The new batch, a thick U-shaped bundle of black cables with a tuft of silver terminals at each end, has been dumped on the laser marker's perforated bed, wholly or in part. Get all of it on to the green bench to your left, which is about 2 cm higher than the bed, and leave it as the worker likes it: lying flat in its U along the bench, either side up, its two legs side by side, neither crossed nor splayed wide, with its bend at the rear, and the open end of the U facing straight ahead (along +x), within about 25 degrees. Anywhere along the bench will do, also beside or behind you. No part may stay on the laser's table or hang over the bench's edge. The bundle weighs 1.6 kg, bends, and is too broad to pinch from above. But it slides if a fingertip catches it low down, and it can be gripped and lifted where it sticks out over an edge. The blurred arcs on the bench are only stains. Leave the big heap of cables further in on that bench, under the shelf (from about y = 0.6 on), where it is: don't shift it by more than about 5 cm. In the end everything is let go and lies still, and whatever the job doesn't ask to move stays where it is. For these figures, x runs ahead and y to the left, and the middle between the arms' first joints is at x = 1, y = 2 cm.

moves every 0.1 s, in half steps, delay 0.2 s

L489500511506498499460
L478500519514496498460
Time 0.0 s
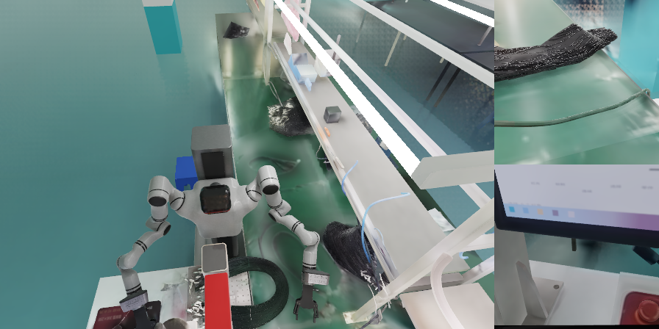C546 R401803289533560427409501459066e394763398 L561801311491559419401503513066e536762419

L460504535525492495460
L450504546531490494465e497500510
L464504530519496496476e518496516
L482506536521494490492
L470508547531488492500
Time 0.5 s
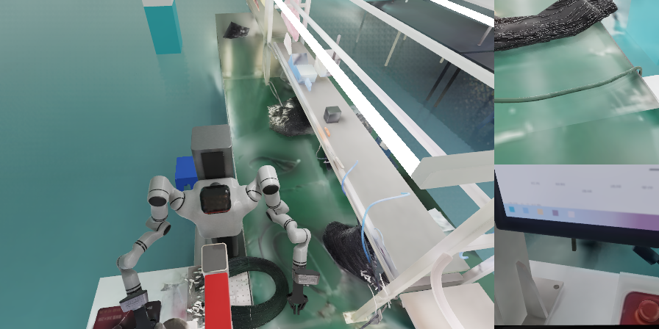C546 R401803289533560427409501459066e394763398 L552801317496570429400502507009e533763420

L465500524519496496500e516498486
L467504526519496496500e524494485
L466510546527490491500
L471502527519496494500
L469504526519496496500e515494461
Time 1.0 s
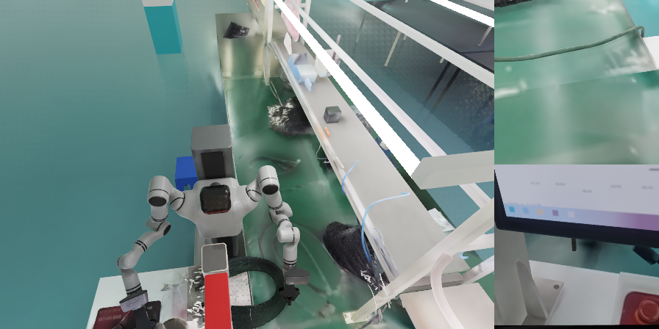C546 R401803289533560427409501459066e394763398 L544803327505585447400506500000e536762416

L461512542527490493500e514490447
L475506527519496492500
L475506525519494494500
L463516544529490493500e493488443
L446526546533492494500e491486439
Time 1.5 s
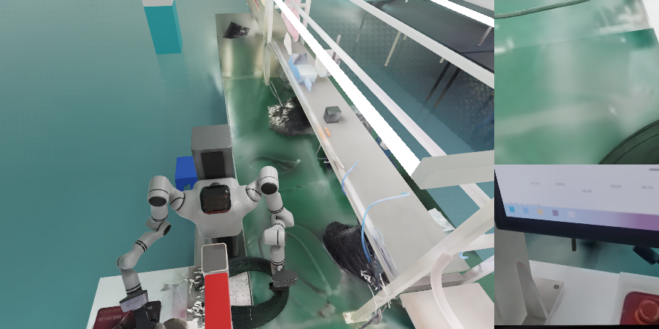C546 R401803289533560427409501459066e394763398 L536806336512593464401511496000e537761405

L463528538529494493500
L477520523519496496500
L482522516514496498500
L486528514517494496500e507488473
L486526512517496496500e516484470
